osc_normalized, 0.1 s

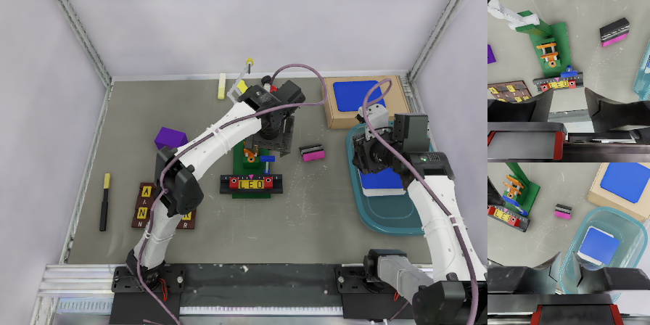R 272 -265 200, 64 31 -71, 43 -90 0, 30. L 324 -27 161, 33 -4 -94, -14 -99 0, 71. Camera -167 8 959, 49 4 -87, 1 -100 -4

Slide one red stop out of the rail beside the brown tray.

[0.000, 0.000, 0.000, 0.000, 0.000, 0.000, 0.33, -0.034, 0.071, -0.015, 0.008, 0.038, 0.014, -0.28]
